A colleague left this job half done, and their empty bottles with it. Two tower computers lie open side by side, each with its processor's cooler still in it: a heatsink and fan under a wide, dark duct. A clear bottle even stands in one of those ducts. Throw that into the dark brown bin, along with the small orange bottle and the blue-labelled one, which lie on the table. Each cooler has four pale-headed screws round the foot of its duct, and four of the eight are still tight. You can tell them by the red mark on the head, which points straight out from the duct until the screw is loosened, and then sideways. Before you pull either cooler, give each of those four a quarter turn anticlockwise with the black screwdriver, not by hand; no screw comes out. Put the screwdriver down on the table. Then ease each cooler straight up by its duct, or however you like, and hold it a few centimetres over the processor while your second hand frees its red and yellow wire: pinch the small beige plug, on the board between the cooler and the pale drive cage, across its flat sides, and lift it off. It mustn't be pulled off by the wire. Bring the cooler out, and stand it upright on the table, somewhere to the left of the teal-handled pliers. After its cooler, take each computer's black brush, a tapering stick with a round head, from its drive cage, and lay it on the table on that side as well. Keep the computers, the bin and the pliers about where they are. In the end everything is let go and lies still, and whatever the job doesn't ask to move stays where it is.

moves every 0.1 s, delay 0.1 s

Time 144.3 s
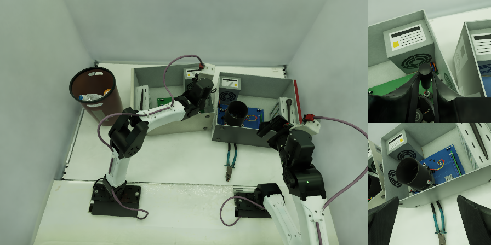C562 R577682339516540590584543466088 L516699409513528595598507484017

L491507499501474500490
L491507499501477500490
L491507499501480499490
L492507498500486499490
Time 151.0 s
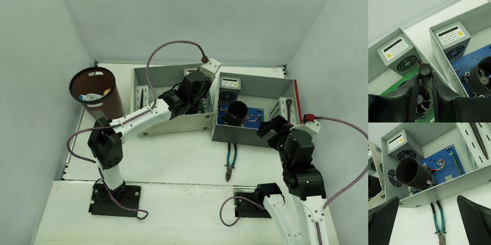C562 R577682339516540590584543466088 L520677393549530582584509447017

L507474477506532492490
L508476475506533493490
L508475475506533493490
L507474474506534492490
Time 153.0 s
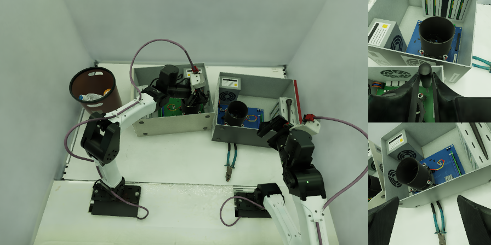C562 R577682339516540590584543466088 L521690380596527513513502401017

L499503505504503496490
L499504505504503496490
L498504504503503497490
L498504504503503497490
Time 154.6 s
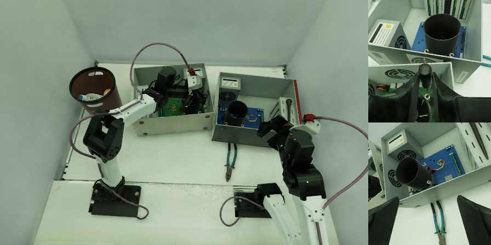C562 R577682339516540590584543466088 L520693383597522511510505401017

L500502499
L500502499
L500502499
hold
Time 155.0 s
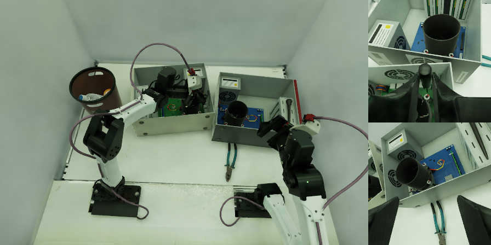C562 R577682339516540590584543466088 L520693383597522511510505401017

hold
L498503500
L496505501
L494507501
L494504502
L496504502
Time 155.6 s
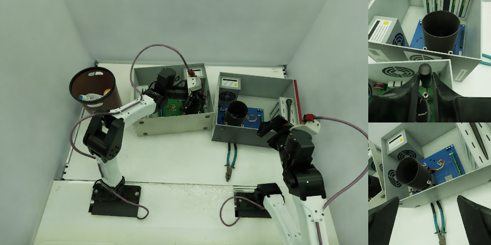C562 R577682339516540590584543466088 L519695383597523511510504401017

L498503502
L499501501
L500500502
L500499502
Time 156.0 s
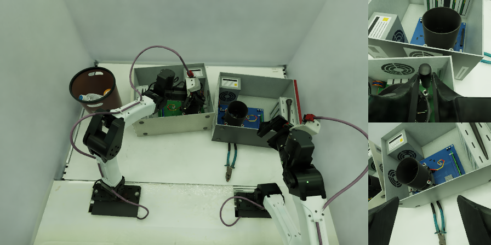C562 R577682339516540590584543466088 L518697383597523511511504401017

L500498502
L499498501
L499497501
L499498501
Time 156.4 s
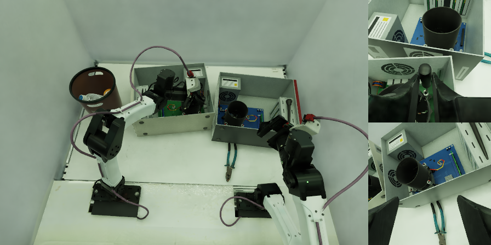C562 R577682339516540590584543466088 L518697383597523511510504401017

L499498501
hold
hold
hold
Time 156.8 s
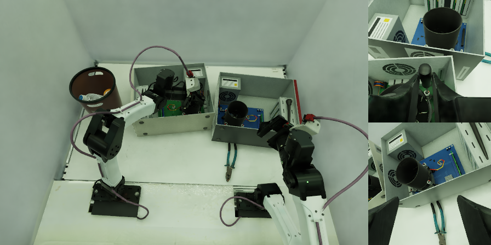C562 R577682339516540590584543466088 L518697383597522511510505401017

L500502500
L499504501
L499506501
L499508501
L500508500
L501508500
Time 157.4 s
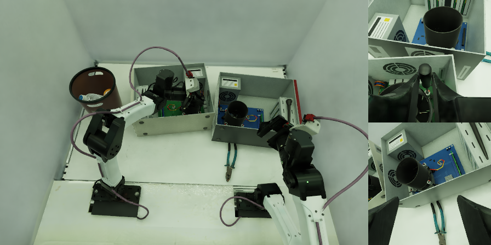C562 R577682339516540590584543466088 L518698384597522511510505401017

L500509500499500501490
L500510500498500502490
L500509499
L499508499
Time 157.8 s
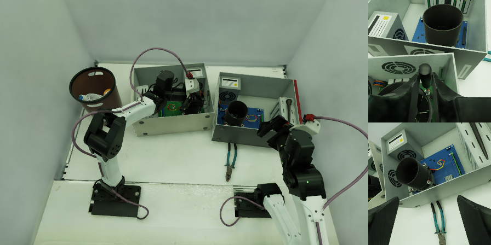C562 R577682339516540590584543466088 L518699384597522511510505401017

L499508499498499502490
L499508500
L499508500498499502490
L499508499
L499508499498499502490
L499508499
L499508500
L499508499
L499507500
L499507500
L499507500
L499507499
L499507499
L500507499
L499506499
L499506499
L499506499
L499506499
L500506499
L500506499
L500505499
L499505500
L499505500
L499505500
L499505500
L499505500
L499505500
L500505500
L500505500
L500505500
L501506500498495502490
L503507499498491504490
L502507500499483503490
L500507503499476502490
L499506504498471501490
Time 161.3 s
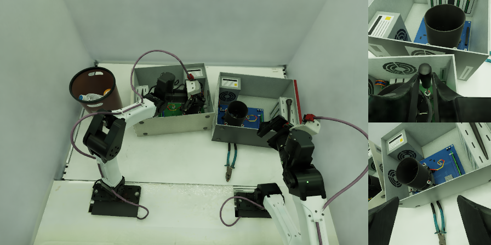C562 R577682339516540590584543466088 L519699383596522517516509402017

L498506506497469499490
L497506507496468498490
L495506507495468498490
L494505507495468497490
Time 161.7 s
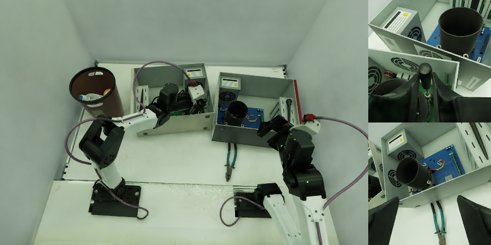C562 R577682339516540590584543466088 L520699383589520541539513409017

L492505506495468497490
L491505505495468496490
L490505505496468496490
L490506504496468496490
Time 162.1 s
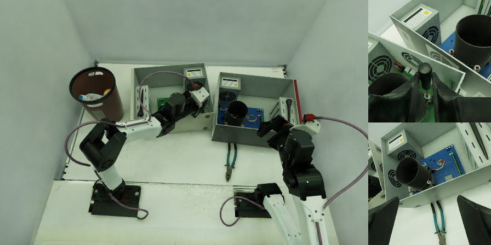C562 R577682339516540590584543466088 L520699384574517565563514424017

L490505504496468495490
L491506504497468495490
L491505504497469495490
L491506504497469496490
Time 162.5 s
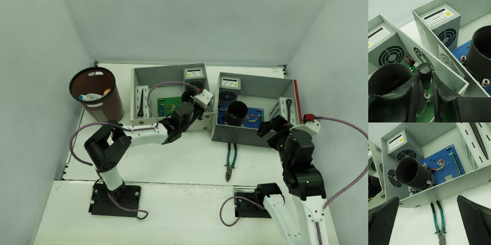C562 R577682339516540590584543466088 L519699384554513583582513445017

L492506504497470496490
L492506503498470496490
L492506503498470496490
L492506502498470496490
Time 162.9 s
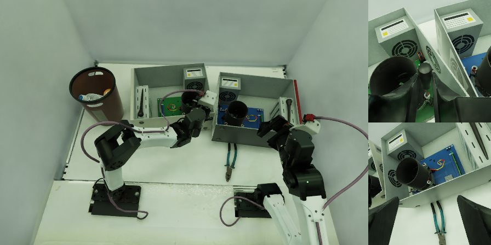C562 R577682339516540590584543466088 L519699384529510595595512470017

L493506502498471496490
L493506501499471497490
L493506501499472497490
L494507500499476497490
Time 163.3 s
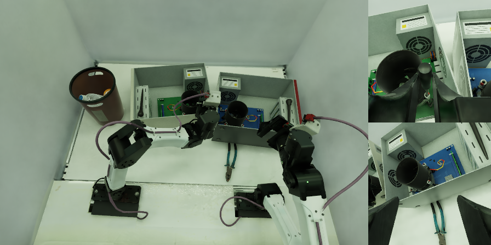C562 R577682339516540590584543466088 L518699385501508600600509498017

L494507500499480497490
L496507499499488498490
L497507499499493499490
L499507499498497500490
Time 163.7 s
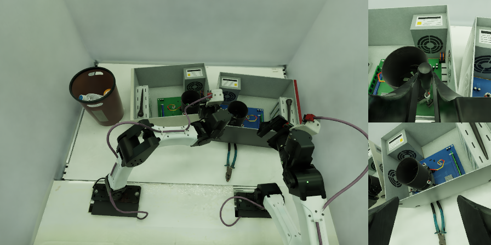C562 R577682339516540590584543466088 L517699385482508598598505517017

L500507500
L502500500498500501490
L502493500499501500490
L503485499
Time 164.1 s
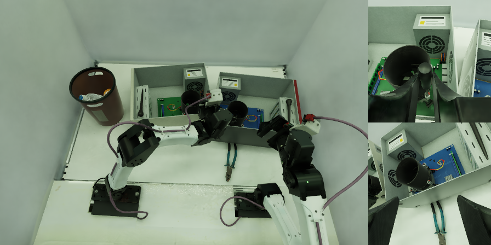C562 R577682339516540590584543466088 L516699385480508598598503520017

L503478499
L505460497
L507442496
L507423494
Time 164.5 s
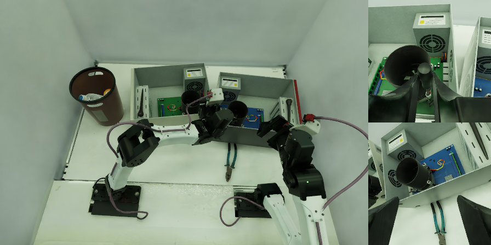C562 R577682339516540590584543466088 L516698385480510597598508519017

L506430494503500495490
L507421494505500490490
L504434496505500488490
L504439498506500485490
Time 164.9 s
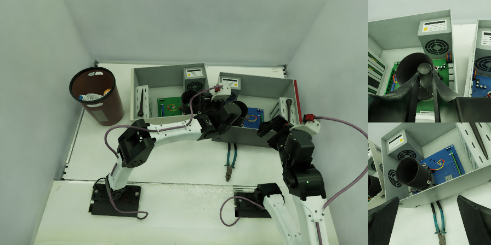C562 R577682339516540590584543466088 L518689384479511597596519518017

L503450499507500484490
L503457498507500484490
L504457499507500482490
L505457499507500482490
